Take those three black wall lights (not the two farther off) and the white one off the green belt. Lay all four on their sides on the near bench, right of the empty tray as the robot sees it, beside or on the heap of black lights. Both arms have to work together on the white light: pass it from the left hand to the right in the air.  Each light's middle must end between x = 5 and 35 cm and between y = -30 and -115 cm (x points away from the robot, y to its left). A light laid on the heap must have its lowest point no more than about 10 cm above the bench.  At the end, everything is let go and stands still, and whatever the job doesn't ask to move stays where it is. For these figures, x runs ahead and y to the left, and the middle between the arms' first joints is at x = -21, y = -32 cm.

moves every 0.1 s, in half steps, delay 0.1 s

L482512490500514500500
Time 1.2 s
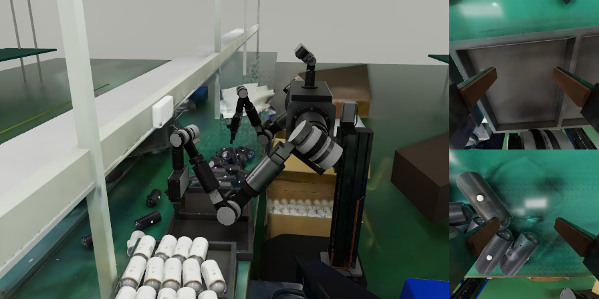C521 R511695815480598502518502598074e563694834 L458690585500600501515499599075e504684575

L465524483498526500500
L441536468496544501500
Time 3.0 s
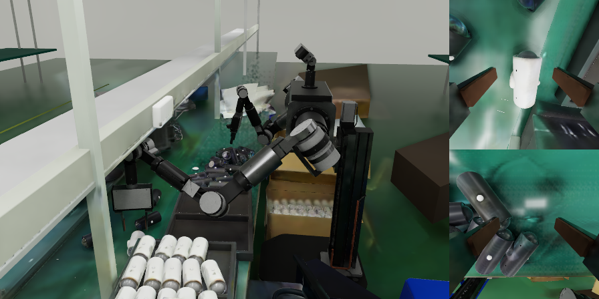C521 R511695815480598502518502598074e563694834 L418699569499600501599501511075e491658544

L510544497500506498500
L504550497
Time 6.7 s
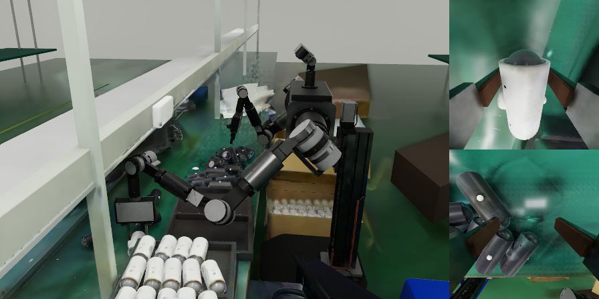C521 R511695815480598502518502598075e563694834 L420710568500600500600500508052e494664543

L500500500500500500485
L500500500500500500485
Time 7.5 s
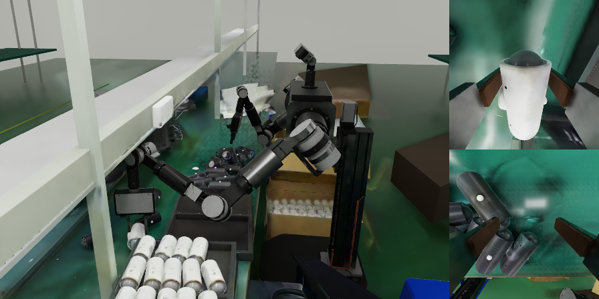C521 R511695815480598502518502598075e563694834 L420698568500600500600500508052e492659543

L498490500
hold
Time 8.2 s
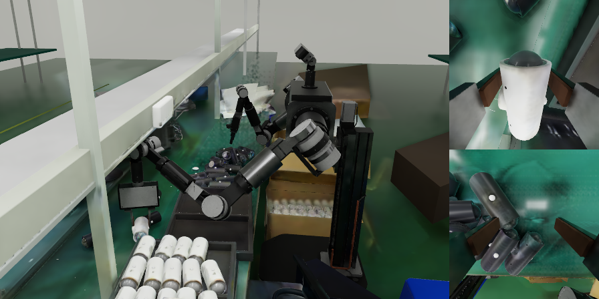C521 R510693810478598501511502599075e559693831 L425697573500600499597500523052e493662547

R470456401502464512500e437470468 L578504594500440498490
R472456399500464512500 L578502596500438498490
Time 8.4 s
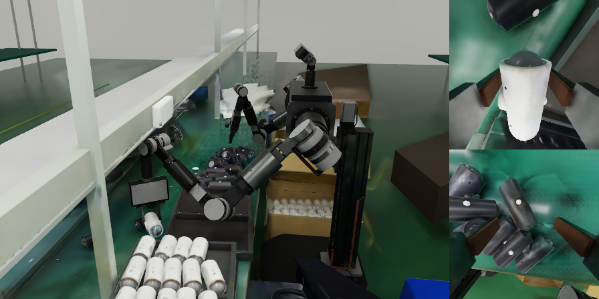C521 R507689799475597498497501600075e552691828 L433697583502600499589499545052e494668554

R473458397498462512500 L577502600502438498490
R473458393498462512500 L577500604502436498490
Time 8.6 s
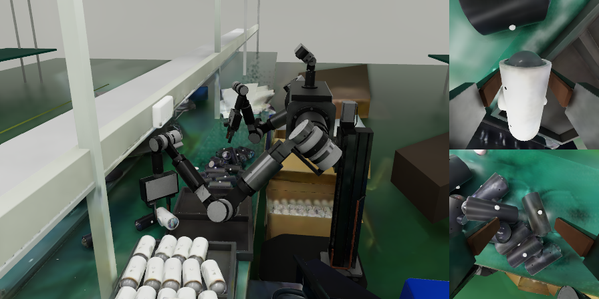C521 R503683785470595493479501598075e544687821 L444697595503600499571499570052e498676568

R475462390498464512500 L574498607502436498490
R476464388498464512500e457472452 L568496610504438499490
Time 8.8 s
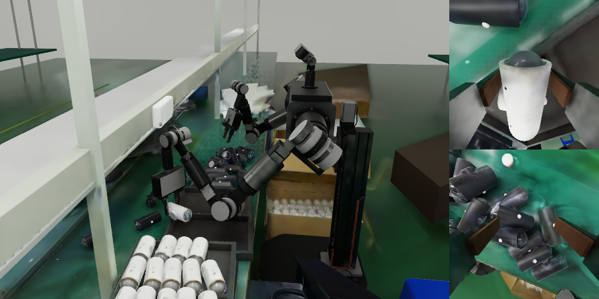C521 R501679774467594487466501594075e539685814 L452696607503600500551498586052e502681581

R480468388495464511500e463476453 L559492615504438501490
R482472389493466511500 L553488618502436502490
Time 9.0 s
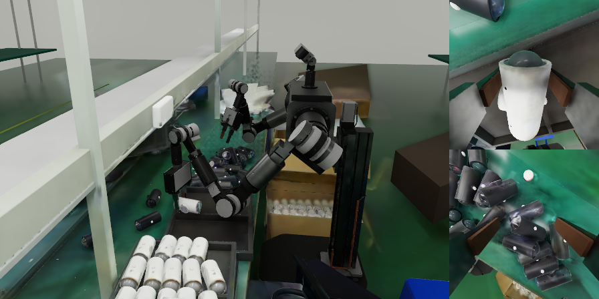C521 R498675761465592481454501589075e535683809 L458695619502600502528497596051e506683594

R484476387493470511500 L547484621500438502490
R486478385493472511500 L541480621500438502490e529486591
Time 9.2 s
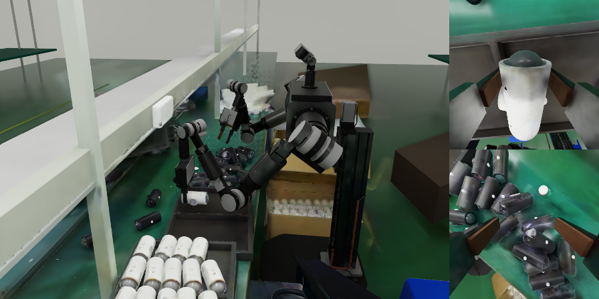C521 R497673752464590476446501584075e533681804 L462694628501600503509497600051e509684604

R488480387491472511500 L533476619500440500490e519476578
R488482389491474509500 L526474615498442500490
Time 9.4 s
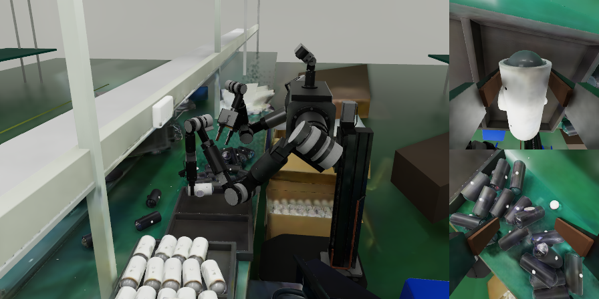C521 R495670736463587467435501576075e531680796 L467691644500600502478498598052e513681616

R486486387493478509500e500500425 L525470622498442500490
R486488385491480509500e505502423 L523466620498440500490
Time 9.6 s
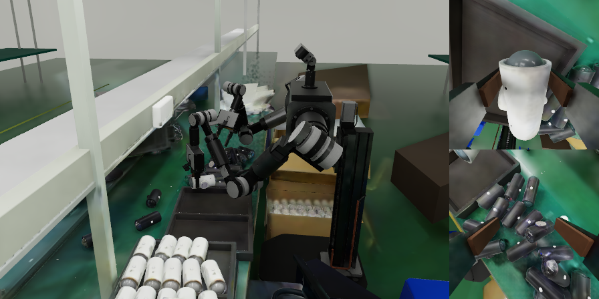C521 R494669727463585463430500572075e531680791 L469689655500600502461498592052e513678621

R484498387491482507500 L520466612496444501490e446432506
R480508400495484505500 L517466605496446499490e442420506
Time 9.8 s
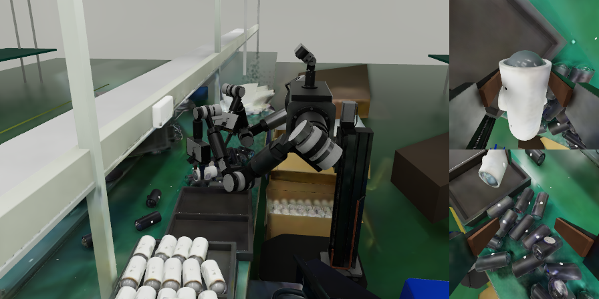C521 R492668715463582457425500566075e531680784 L472686668500600501441499580052e508671622

R482514432498490502500 L511474575498460498490
R484518458 L507480551498474500490
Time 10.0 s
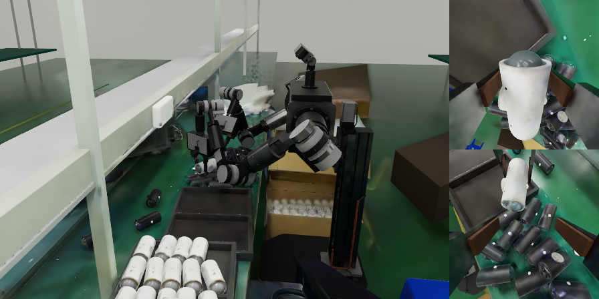C521 R489669704464581454422500562075e532680779 L474682680501600500424500566052e503662624

R491512481 L504490526498488500490e482470499
R499504496 L499498504e491490493
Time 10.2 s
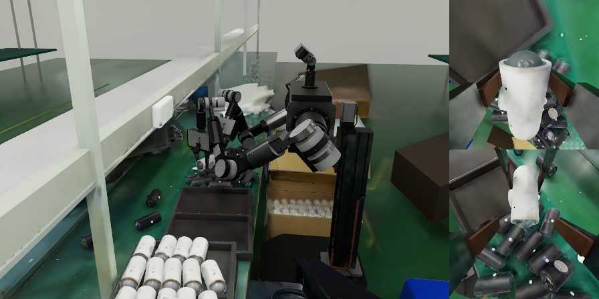C521 R488671701464581454421500562075e532680778 L474681683501600500421501562052e501659624

hold
hold
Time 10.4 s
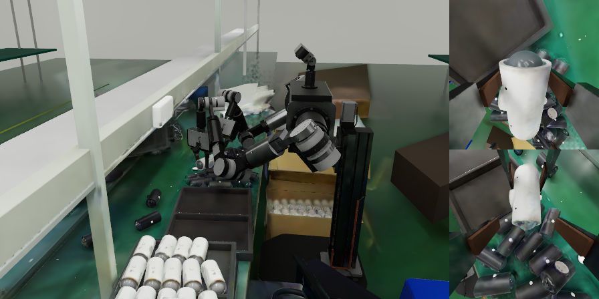C521 R488671701464581454421500562075e532680778 L474681683501600499421501562052e500658624

hold
R495512493
R490524487
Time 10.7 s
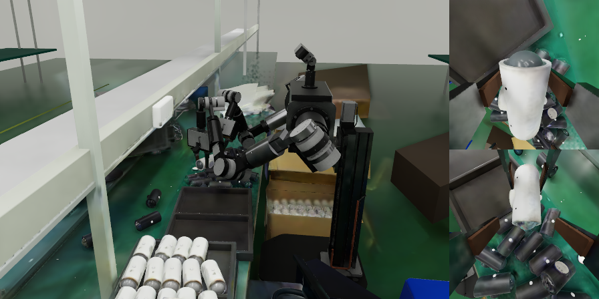C521 R487672700464581454421500562075e533681778 L474681683500600499421501562052e500658624

R487536482
R483542478
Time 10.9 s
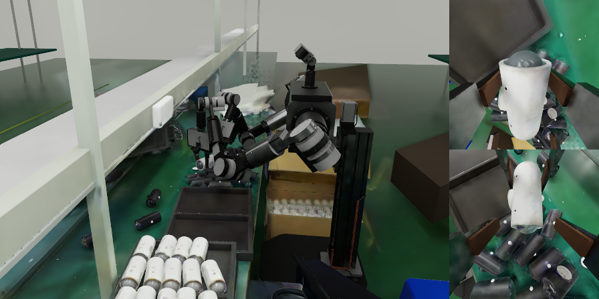C521 R486675698464581454421500562075e534682777 L474681683500600499421501562052e500658624

R488534484
R492524487
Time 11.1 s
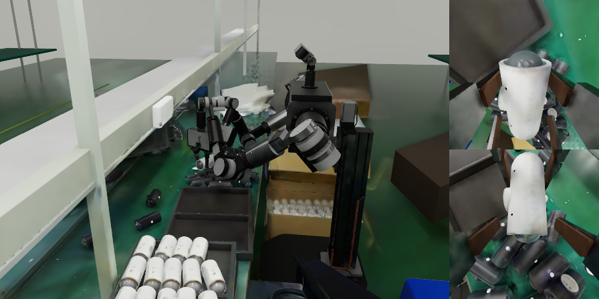C521 R484679696464581454421500562075e535684777 L474681683500600499421501562052e500658624

R495512493498500500461
R500504498498500500461
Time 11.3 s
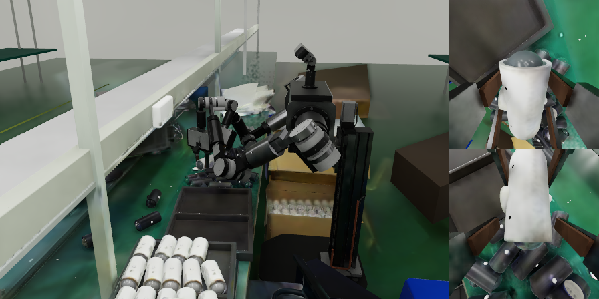C521 R483680696464581454421500562064e536685777 L474681683500600499421501562052e500658624

R500502500500500500482
R500500500500500500484
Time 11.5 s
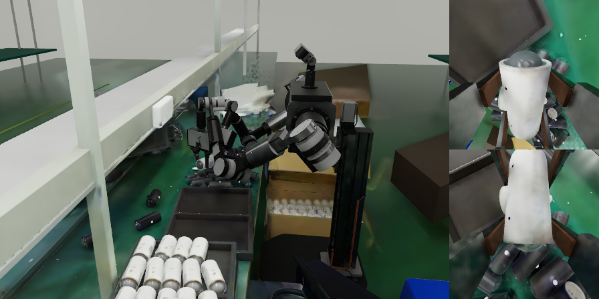C521 R483681695464581453421500562052e536685777 L474681683501600499421501562052e500658624

R500500500500500500484
R500500500500500500484
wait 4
L500500500500500500524
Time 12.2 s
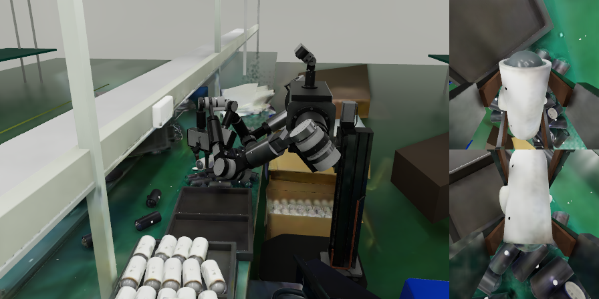C521 R483681695464581453421500562052e536685777 L474681683501600499421501562052e500658624

L500500500500500500524
L500498500500500500510e479486477
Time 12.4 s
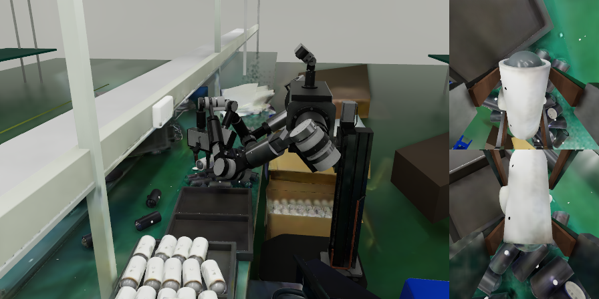C521 R483681695464581453421500562052e536685777 L474681683500600499421501561074e499658623

Le469480468
R495498521502494500490 L487488482
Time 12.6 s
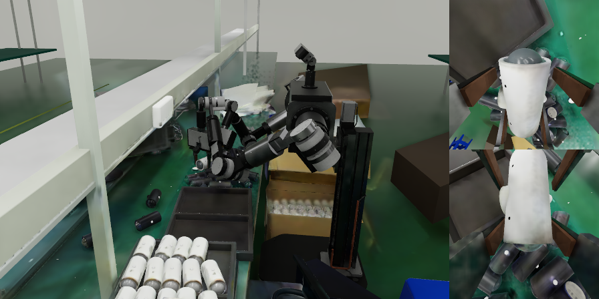C521 R483681695464581453421500562052e536685778 L474681683500600499421501561074e498656621

R488498544504490497490 L480478471
R479494580507482495490 L461494441495502507500e456478433
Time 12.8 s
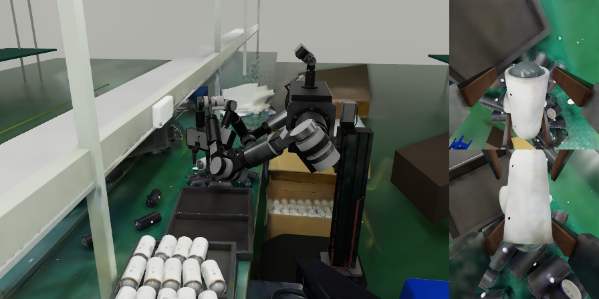C521 R483681699466581453419500559052e535684780 L472679681500600499421501561074e496655619

R472492605509474495490 L448514414491502511500e451488408
R472496617508474497490 L443532397488502512500
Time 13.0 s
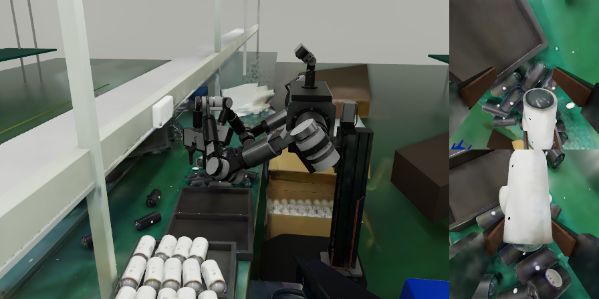C521 R480680711474584453413500549052e532682789 L466680671495600496422499562074e492655610

R475502625506476497490e494490572 L442546391484504514500
R481510626504482497490e507502568 L442548391484504514500
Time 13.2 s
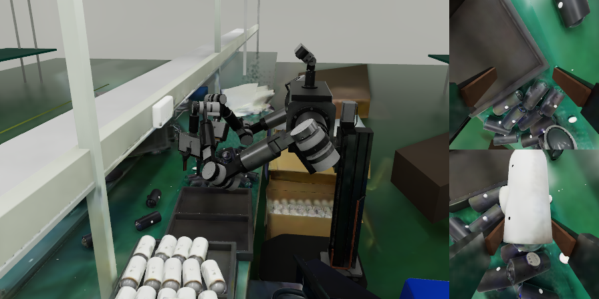C521 R478680721478585453409500543052e532681795 L461683662491599492423498563074e489656603

R487516623502484498490 L442546391486504512500
R493522626500486500490 L436540388485504510500e494522414
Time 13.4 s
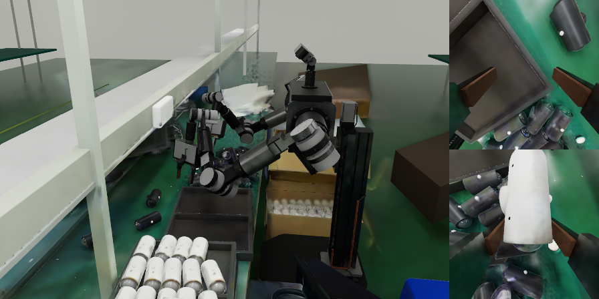C521 R476681735482586452407500536052e533681803 L454688651485598486424498565074e488659594

R497526626498490500490 L434534388487502508500e499520423
R499530625498494500490 L432528390489500508500
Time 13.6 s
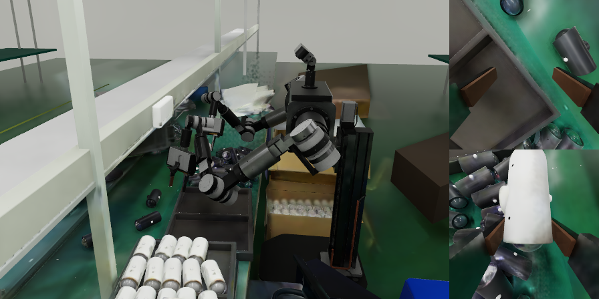C521 R476684751485586451405500530052e537682815 L445692636480596480425498566074e488662583

R501530625496494501490e546518570 L428520391487500508500
R503530625494494501490e550516566 L426514393489498506500
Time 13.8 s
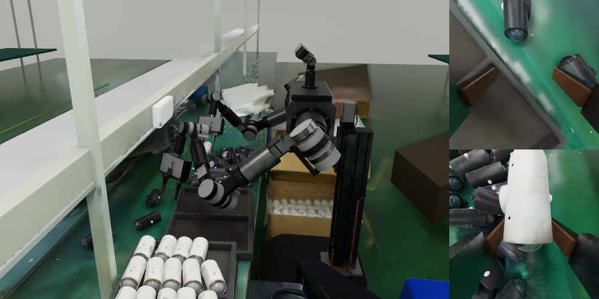C521 R476687762485585450404500528052e540683821 L439694627477594476425499566074e488662577

R503530623494496501490 L427512397491498505500e500494439
R503532625494496501490 L445508423493498505500e503502461
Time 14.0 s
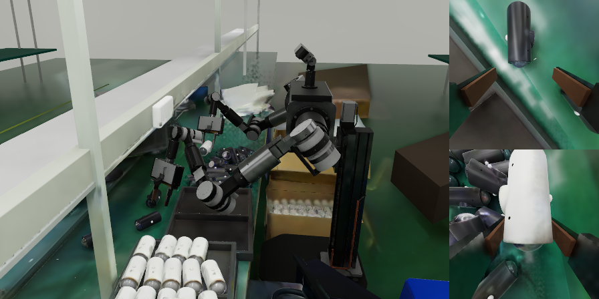C521 R476690775486584447403500526052e545685828 L430695615475593472425500566074e487661570

R503532625494496503490 L465510450496498503500
R503540609494498501490 L483504476
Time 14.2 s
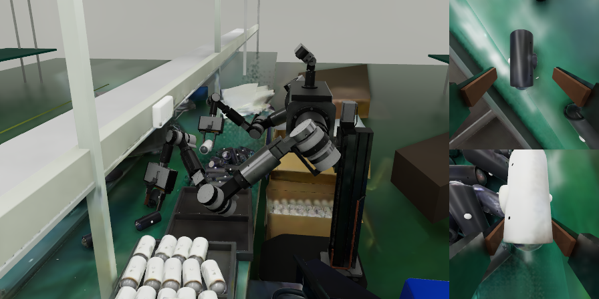C521 R476694791486582445403499523052e551685837 L424697607473591469425500566074e488662567

R503548592496498501490 L495500495
R504554554
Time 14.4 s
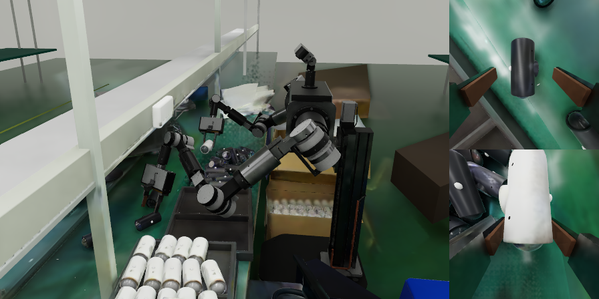C521 R477699801487581443403499522052e556685842 L424697606473591468425501566074e488662566

R503558520
R503546504 Le500500500
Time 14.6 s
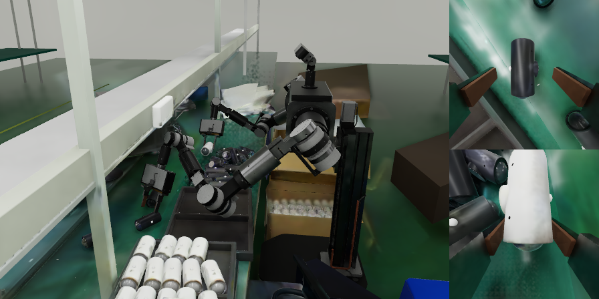C521 R477704804486581443403499522052e558686843 L424697606473591468425501566074e488662566

R502534502 Le500500500
R502518500498500500514
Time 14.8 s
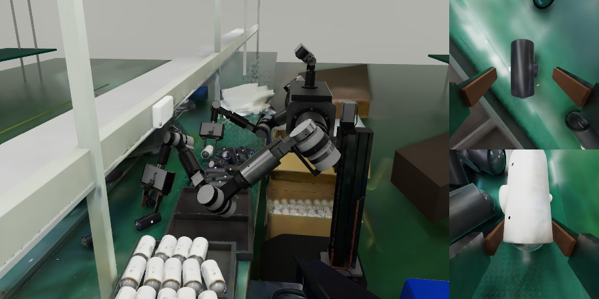C521 R477709804486581443403499523052e560688843 L424697606473591469425500566074e488662566

R502504500498500498514
R500500500500500500506
